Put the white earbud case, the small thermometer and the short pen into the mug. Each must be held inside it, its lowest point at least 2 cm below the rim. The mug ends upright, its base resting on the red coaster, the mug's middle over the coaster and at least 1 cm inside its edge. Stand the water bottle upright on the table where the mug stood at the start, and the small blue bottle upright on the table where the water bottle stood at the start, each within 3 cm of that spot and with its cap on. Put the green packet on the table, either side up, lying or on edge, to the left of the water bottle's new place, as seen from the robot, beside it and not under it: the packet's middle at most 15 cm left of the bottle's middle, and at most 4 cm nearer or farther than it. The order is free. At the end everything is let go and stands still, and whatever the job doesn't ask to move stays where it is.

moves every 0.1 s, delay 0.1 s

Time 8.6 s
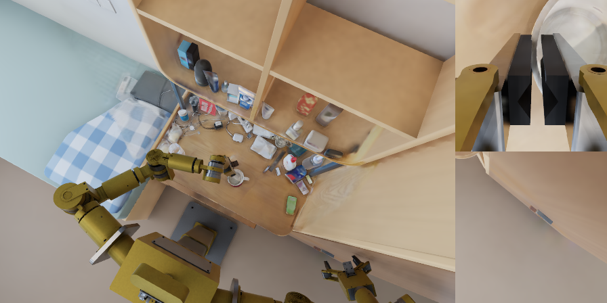C578 R610769202514596523596481522092e640720152 L511855299519598501540493409005e428775301

Le500493503
L499499503501500501526
L499500501500500500526
L500500500500500500521
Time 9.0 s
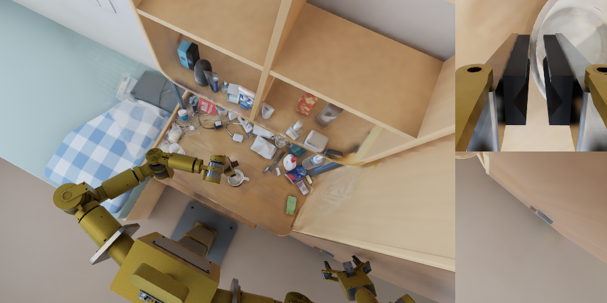C578 R610769202514596523596481522092e640720152 L511856299518598501540494409027e428774301

L500500500500500500505
hold
hold
hold
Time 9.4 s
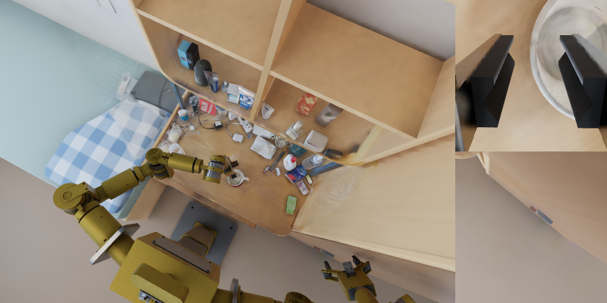C578 R610769202514596523596481522092e640720152 L511856299518598501540494409029e428774302

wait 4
L500491500
L500481500
L502472507501502497500
L503467514501504495500
L503486535502509488511e467505538
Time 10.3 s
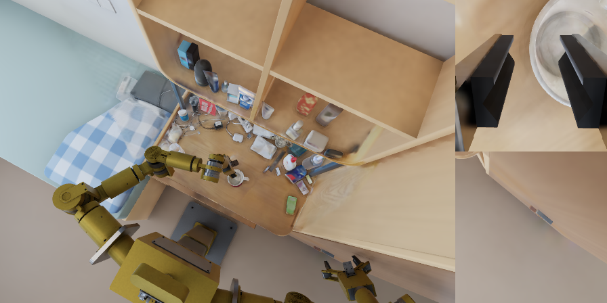C578 R610769202514596523596481522092e640720152 L511846301521598501537493407029e423773307

L504506552504513482511e446526548
L496520564504513482516
L496522562503513482511
L496521561503513481515
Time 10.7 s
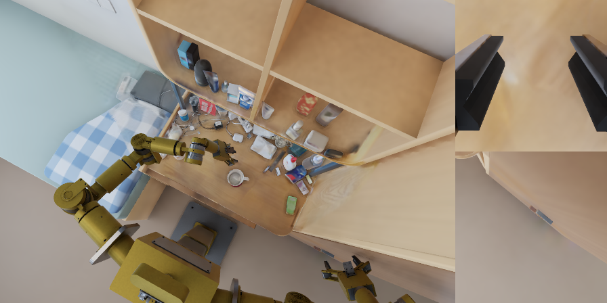C578 R610769202514596523596481522092e640720152 L515849322548588499511492401046e405782320

L496521561503513481510
L496521557503511483513
L496519552502510485509
L497514537501507489509
